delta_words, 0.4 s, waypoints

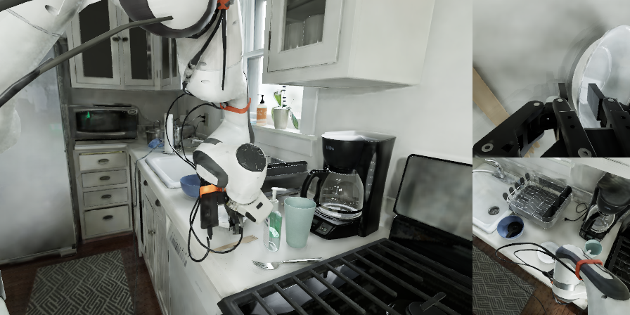R -1 380 757, -11 77 63, -12 -64 76, 28. Camera 408, 1 22 98, 100 -4 0

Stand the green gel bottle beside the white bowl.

R right 4 up 25 near 16 tipnear 1 open 3
